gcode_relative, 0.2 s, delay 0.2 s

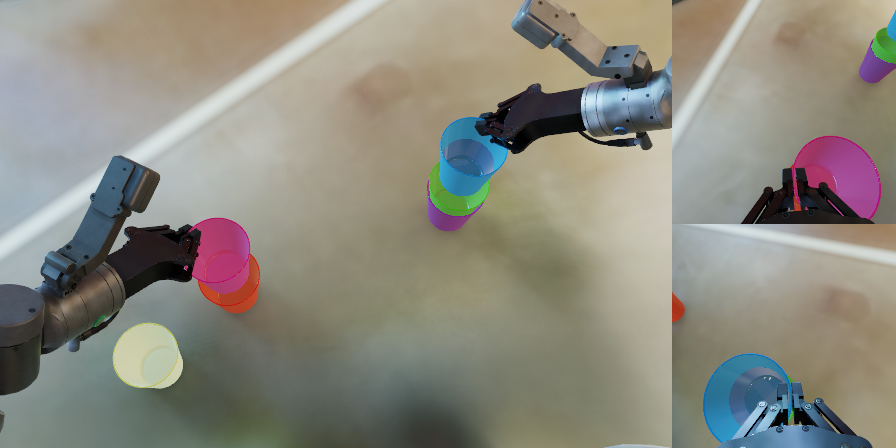R 506 -204 199, 39 59 -70, 76 -64 -11, 4. L 445 160 177, 52 -56 -64, -66 -74 11, 4. Camera 137 53 905, 37 -8 -93, -20 -98 0

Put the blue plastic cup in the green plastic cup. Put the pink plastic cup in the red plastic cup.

T1 G91 G1 X0.5 Y0.6 Z-24.8 A0.0 B0.0 C-0.1 S0.0
T2 G91 G1 X1.3 Y-0.7 Z-25.6 A0.0 B-0.1 C0.0 S0.0
